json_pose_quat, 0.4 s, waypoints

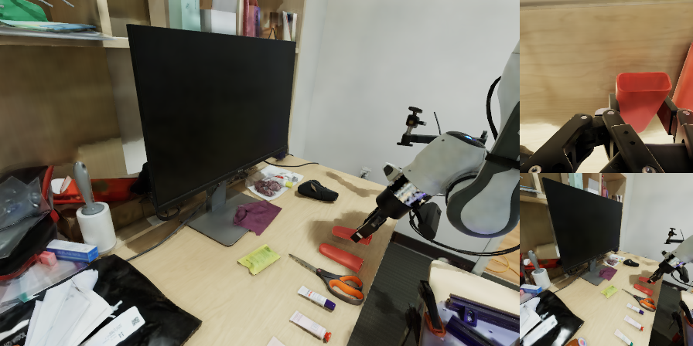R 318 -250 48, 41 3 -91, 5 100 5, 40. Camera 248 398 507, 47 -76 -45, -82 -56 8
{"arm": {"position": [0.318, -0.250, 0.048], "rotation": [0.207, 0.031, 0.978, 0.021], "gripper": 0.040}}

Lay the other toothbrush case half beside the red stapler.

{"arm": {"position": [0.324, -0.255, 0.020], "rotation": [0.214, 0.014, 0.977, 0.020], "gripper": 0.000}}
